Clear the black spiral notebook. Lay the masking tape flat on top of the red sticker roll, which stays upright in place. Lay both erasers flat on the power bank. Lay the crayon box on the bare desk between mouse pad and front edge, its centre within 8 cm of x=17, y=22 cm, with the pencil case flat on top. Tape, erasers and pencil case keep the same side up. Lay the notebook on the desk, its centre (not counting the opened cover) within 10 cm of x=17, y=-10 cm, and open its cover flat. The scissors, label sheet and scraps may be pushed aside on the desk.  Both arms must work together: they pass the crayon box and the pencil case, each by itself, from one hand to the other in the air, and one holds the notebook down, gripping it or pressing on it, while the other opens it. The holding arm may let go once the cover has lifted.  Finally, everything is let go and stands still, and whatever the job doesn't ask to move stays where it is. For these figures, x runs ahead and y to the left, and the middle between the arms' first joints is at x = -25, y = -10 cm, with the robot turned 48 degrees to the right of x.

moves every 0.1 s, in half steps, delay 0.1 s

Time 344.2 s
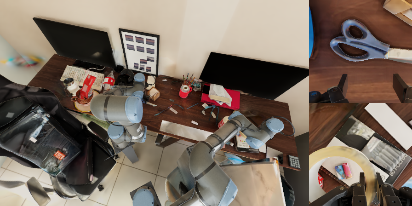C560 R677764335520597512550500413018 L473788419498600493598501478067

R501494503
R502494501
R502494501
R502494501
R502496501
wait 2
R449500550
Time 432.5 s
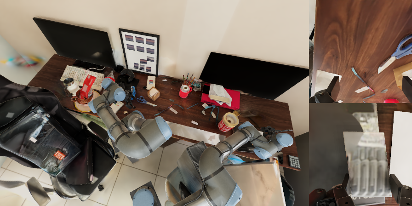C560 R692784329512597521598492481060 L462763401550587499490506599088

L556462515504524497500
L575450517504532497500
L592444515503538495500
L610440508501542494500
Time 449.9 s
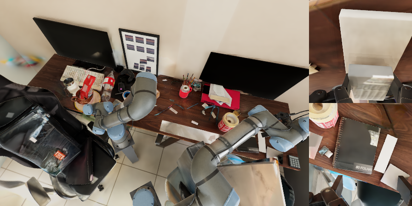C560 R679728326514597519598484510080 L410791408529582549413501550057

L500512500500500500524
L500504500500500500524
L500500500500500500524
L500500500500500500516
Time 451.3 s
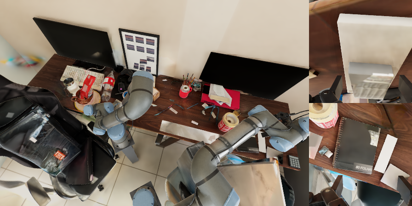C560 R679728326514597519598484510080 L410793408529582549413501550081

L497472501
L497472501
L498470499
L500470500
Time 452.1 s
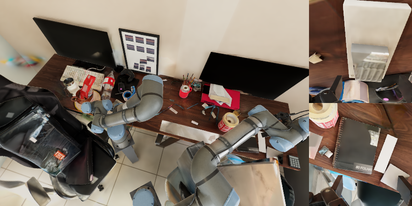C560 R679728326514597519598484510080 L410784408529582549413501550081

L500498500
hold
L502498501
L508498502501508503500
L518496505501518507500
L526494507501528510500
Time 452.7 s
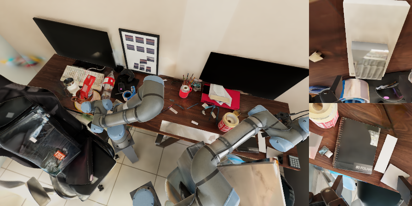C560 R679728326514597519598484510080 L411783408530582549415500552081

L533492511501536514500
L541490513502546517500
L550488514501554519500
L557486513503560520500
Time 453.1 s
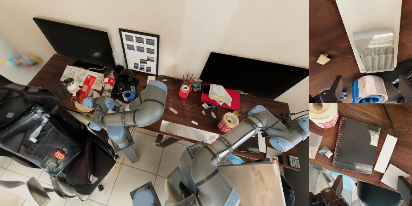C560 R679728326514597519598484510080 L418781410533585541431492572081

L563484514506568522500
L569482516507574524500
L576482515509580525500
L582480514510584526500
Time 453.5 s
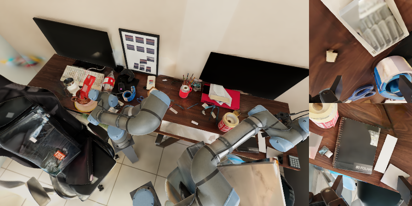C560 R679728326514597519598484510080 L430778413536589529470482594081

L587478512513588526500
L593474510514590524500
L599474507514592524500
L604472503517596523500
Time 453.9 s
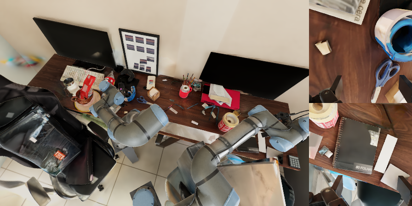C560 R679728326514597519598484510080 L446774415534593516528474592081

L608470499520598522500
L612468492521598521500
L618468486523598520500
L620468478524596518500
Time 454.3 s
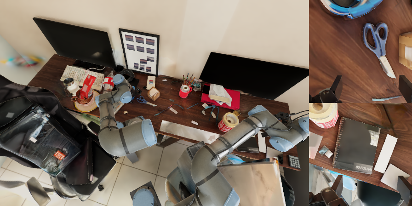C560 R679728326514597519598484510080 L467769414528596508580472554081

L621466471523596515500
L621466464522592514500
L618466456523590513500
L615466450524586511500
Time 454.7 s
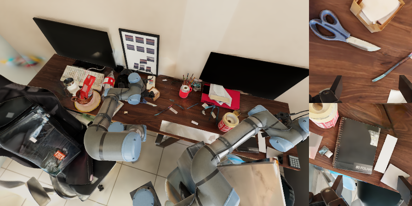C560 R679728326514597519598484510080 L489763409522597507597478494081

L610466442523582508500
L603468438521578507500
L596470434519572506500
L587470434519566506500
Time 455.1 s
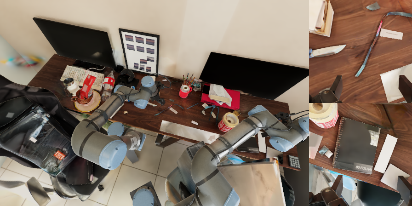C560 R679728326514597519598484510080 L510757398521597509582487444081

L577472435517558503500
L565476440515550502500
L554480448513542501500
L543484455511534501500
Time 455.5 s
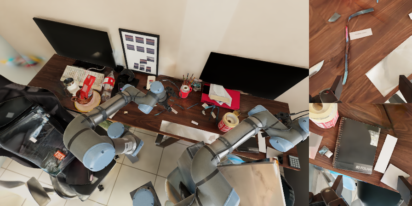C560 R679728326514597519598484510080 L523752386523597511556496417081

L530488466509524500500
L518492480504514500500
L507496492502506501500
hold
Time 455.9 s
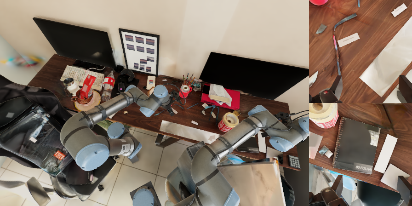C560 R679728326514597519598484510080 L529750380524596513544501410081

hold
hold
hold
L510496503501504498500
L531492510505512496500
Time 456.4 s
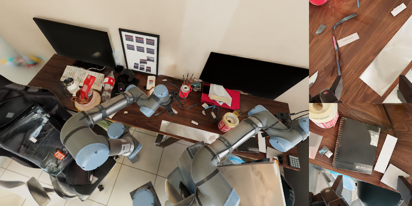C560 R679728326514597519598484510080 L529750380524596512543501410081

L567484519511526492500
L603480525517538491500
L638478527522550489500
L670480524527560485500
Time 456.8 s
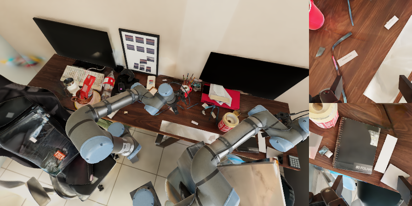C560 R679728326514597519598484510080 L542747384531594515527506404081

L699486513530568483500
L720496496536574481500
L734510475539578478500
L744526448543582476500
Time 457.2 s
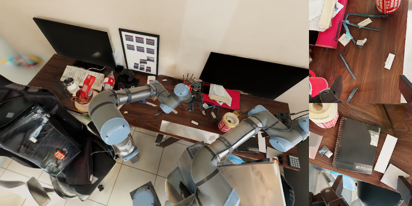C560 R679728326514597519598484510080 L579745385548586516485526405081

L742542420546582475500
L732558391549580474500
L713572369550576473500
L691586350548572472500
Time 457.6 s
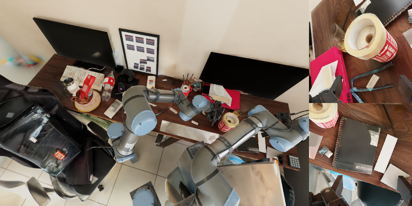C560 R679728326514597519598484510080 L623753370569572509449557435081

L661594338546568471500
L629596334543562472500
L597594339538554473500
L569588351534544476500
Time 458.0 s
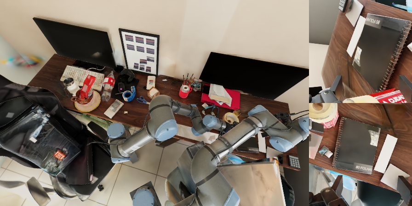C560 R679728326514597519598484510080 L652769340582557496443580480081

L547576375528536479500
L528558405520526484500
L514536442513516489500
L505516475505506496500
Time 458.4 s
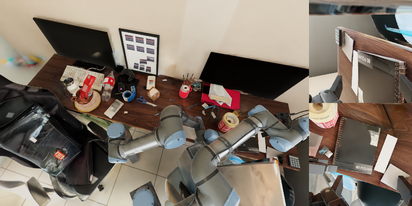C560 R679728326514597519598484510080 L661782319587548486453588505081

L501504494
hold
hold
hold
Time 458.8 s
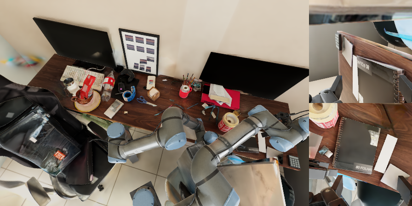C560 R679728326514597519598484510080 L661783317587547485454588507081

R513538493496496500500
R543634472480482498500
R568750439463466497500
R551694450470474497500
R540710437468470500500
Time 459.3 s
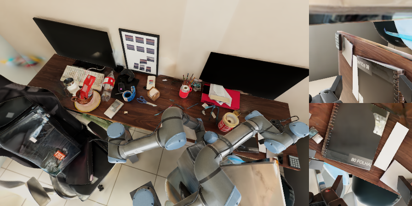C560 R687755320513599507596485525080 L661783317587547485454588507081

R530714430467468502500
R526718425466468504500
R510602462485486503500
R502526488
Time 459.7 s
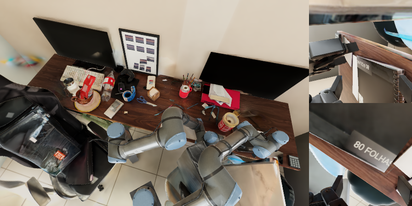C560 R692790309513599490590493544080 L661783317587547485454588507081

hold
hold
hold
R501510498500500500507 L500510500500500500490
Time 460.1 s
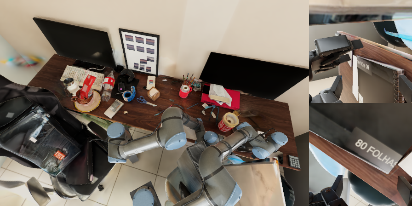C560 R692792308512599490589494545080 L661783316587547485454588507081

R501520498500500500507 L503522499500500500490
R501528498500500500507 L505530498500500500490
R501530498 L508530498
R501530498 L511524497
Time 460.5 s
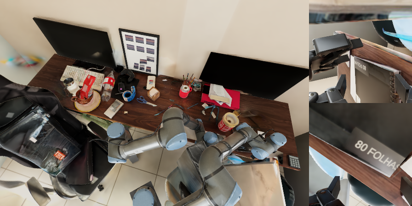C560 R692795308512599490589493545087 L662786317587547485454588507070

R498528499 L514522496
R497518498 L511516497
R496508500 L506512497
R495502502 L501506498
